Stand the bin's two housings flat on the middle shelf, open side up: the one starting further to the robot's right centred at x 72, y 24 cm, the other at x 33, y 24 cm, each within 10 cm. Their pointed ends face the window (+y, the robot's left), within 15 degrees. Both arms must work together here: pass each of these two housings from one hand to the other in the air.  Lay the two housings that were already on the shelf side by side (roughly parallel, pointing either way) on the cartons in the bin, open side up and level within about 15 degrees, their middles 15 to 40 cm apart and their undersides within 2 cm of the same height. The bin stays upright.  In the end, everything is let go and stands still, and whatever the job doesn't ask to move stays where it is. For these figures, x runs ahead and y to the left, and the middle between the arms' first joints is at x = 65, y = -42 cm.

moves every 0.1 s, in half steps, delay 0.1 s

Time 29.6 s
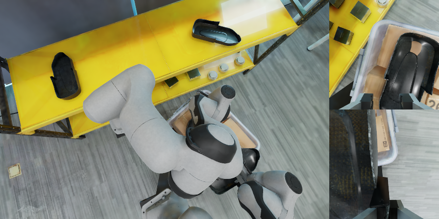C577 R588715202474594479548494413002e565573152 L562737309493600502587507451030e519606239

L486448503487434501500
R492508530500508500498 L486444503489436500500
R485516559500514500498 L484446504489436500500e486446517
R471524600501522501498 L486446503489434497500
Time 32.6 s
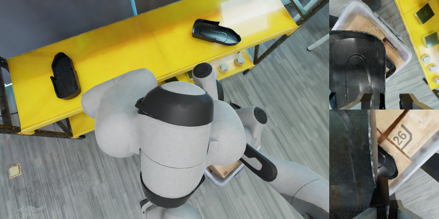C577 R564718279465594503485497401002e582593189 L556704314532595498509499600030e502572248

L528570501
L520550500
L516540499
L510520499500500500470
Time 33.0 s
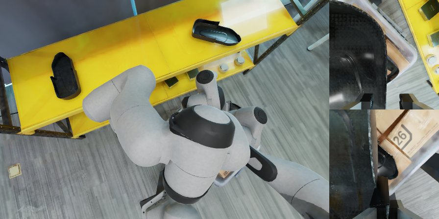C577 R564718279465594503485497401002e582593189 L561718314532595497510500600030e513586243

L506508500500500500470
L501500501500500500485
hold
hold
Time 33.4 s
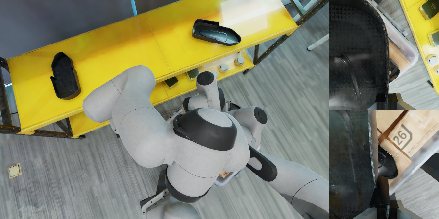C577 R563718279465594503485497401002e582593189 L562720314532595497510500600002e514589243

hold
R501498501499500499528
R503496500499500499528
R511468500499500501523
R518444499
R534420481 L486484517500494500498
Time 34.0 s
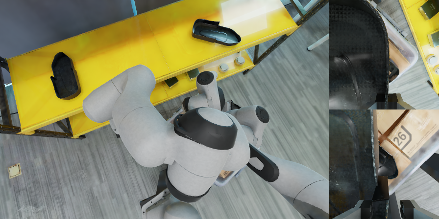C577 R565714279465594503485497401031e581591187 L562720314532595497510500600002e514589244

R540414464 L468468536500486500498
R541440433 L441450562500476500498
R543468409500502500500 L426444573500470500498
R538488398500502500495 L416448580500466500498
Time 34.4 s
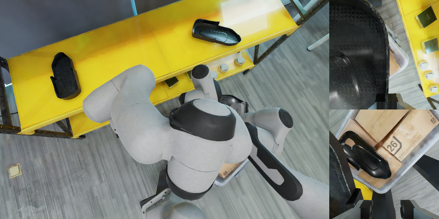C577 R574699270465594502484496401031e576581175 L554713324532595502496499600002e513583247

R537486400503502500495 L415454579499464499498
R539482405 L411462577500462500498
R540482403500502500500 L406468576500460500498
R539484402 L404478573500458500498
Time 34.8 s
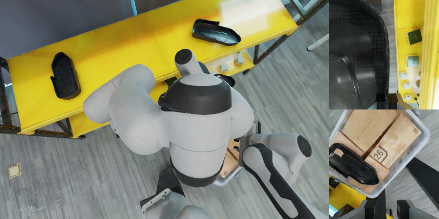C577 R583697248466594503483497402023e569575159 L535704341530595512468498595002e513575256

R539482405 L401484573500458500498
R537484406500502500500 L397490569500456500498
R539484405 L395494567500454500498
R533486419e464496451 L391500560500452500498
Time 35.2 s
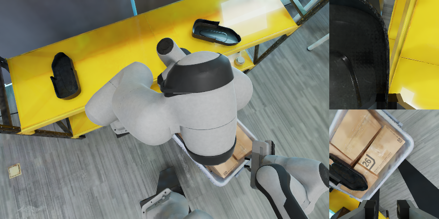C577 R592694227466594504481497402023e561571147 L513701356524595521439498579002e517574266

R527488433501502501500e473500460 L390502558500452500498
R515494469 L386506548500452500498
R506498494 L384508544501450501498
R498498510 L382514533501450501498
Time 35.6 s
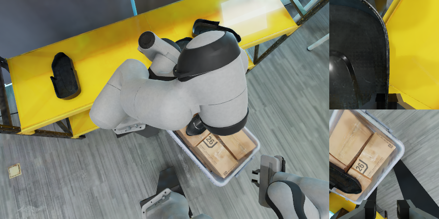C577 R597692215466594505480498402023e555570140 L488701368514595528414497551002e525578280

R500498506 L382516527501450501498
L379518521500448500498e519530604
L378516520500448500498e509530613
L379514513500450500498
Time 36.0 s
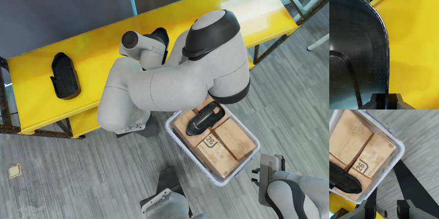C577 R597692216466594504480497402023e555570140 L462704373501595531401496514002e530585298

L380512507500450500498
L394512496500454500498
L404510495500458500498
L425522497499466501498
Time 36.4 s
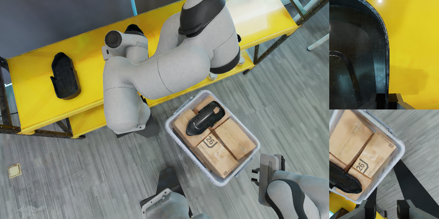C577 R597692216465594504480497402023e555570140 L437706373489595530403496477002e528591320

L441536499499472501498
L470548501500482500498
L487548501501492501498
L501536501
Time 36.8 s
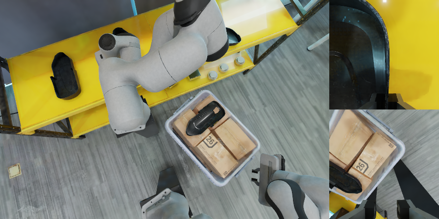C577 R597692216465594504480497402023e556570140 L427714372484595526408496461002e525599333

L499526501501498501498
L499510501
L497502503
hold
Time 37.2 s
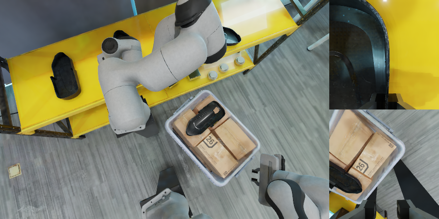C577 R597692216465594504480497402023e556570140 L427719372483595527409495459002e526604335

hold
hold
L500496500500500500528
L501494499500500500528
L506466489500500500523
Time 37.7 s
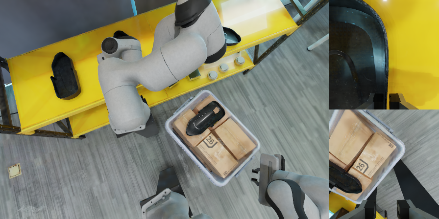C577 R597692216465594504480497402023e556570140 L426718372483595527409495459017e526603334

L512438480
L540414498499512499500
L563410520497524497500
L581442564496538498500
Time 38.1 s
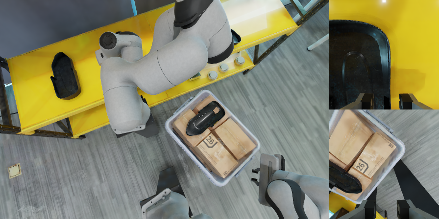C577 R597692216465594504480497402023e556570140 L432705372485595528406495466029e526592326

L586478584494548500500
L586500604494552500500
L583500601494552500500
L587496594493550498500
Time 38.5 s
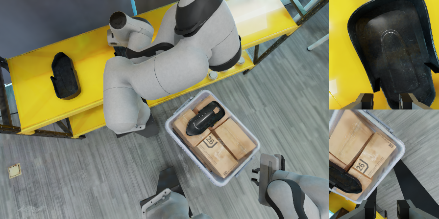C577 R597692216465594504480497402023e556570140 L451700390496596528400495502029e526585317

L591494592493550501500
L600494584493552501500
L604494577494552503500
L609494567494550503500
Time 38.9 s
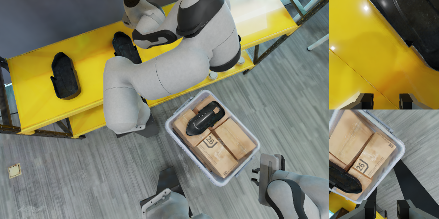C577 R597692216465594504480497402023e556570140 L472698409506597523409496541029e527587317

L613494563494550503500
L619494558494550503500
L618492553496548504500
L621492548496548504500
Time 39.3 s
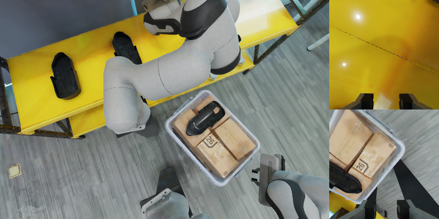C577 R597692216465594504480497402023e556570140 L497696421512598516431496572029e529590317

L622494544496548504500
L624494542494546506500e514534509
L622494541496546507500e511538514
L625492538497546506500
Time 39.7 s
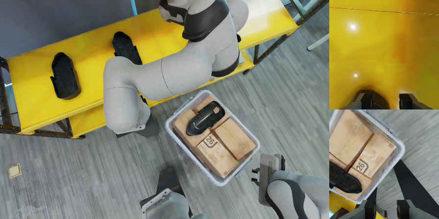C577 R597692216465594504480497402023e556570140 L523694430513599509462497592029e531595318

L627492534498544504500
L625492532497546506500
L627494534497546506500
L625494535497544506500
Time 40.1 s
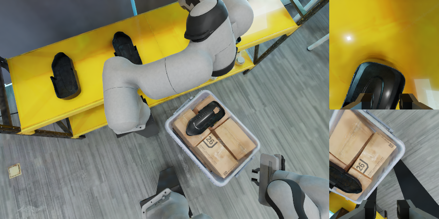C577 R597692216465594504480497402023e556570140 L550691436512599504496496600029e532602322

L619494535498542504500
L598496528498534504500
L580498520498526504500
L539502512497514503500
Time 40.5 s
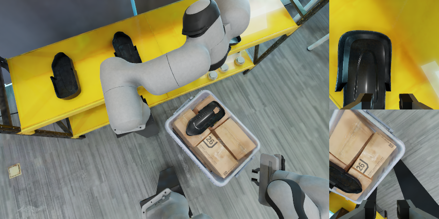C577 R597692216465594504480497402023e556570140 L573689442509600501525497597029e530610331

L513504505
L494506500
L502504496
L504504496
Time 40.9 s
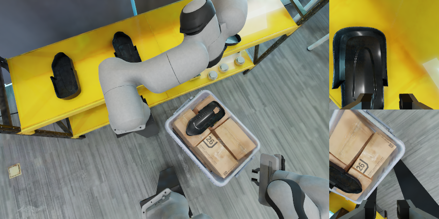C577 R597692216465594504480497402023e556570140 L576689444509600500529498596029e528613335

L500504497
hold
hold
hold
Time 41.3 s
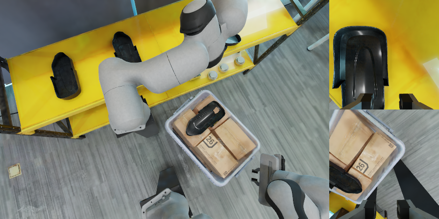C577 R597692216465594504480497402023e556570140 L576689443509600499529498596029e528614335

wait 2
L506530503500496503500
L508558506498494504500
L513592510498494504500
L512602513498494504500
L510588510
